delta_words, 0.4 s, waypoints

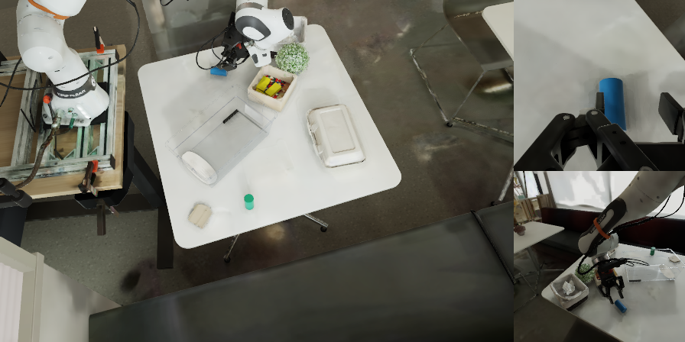R -147 1138 1033, -67 72 18, 21 -5 98, 56. Camera 1200, -2 89 45, 100 2 0

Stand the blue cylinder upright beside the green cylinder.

R down 5 near 12 tipnear 3 ccw 1 tipleft 2 open 1
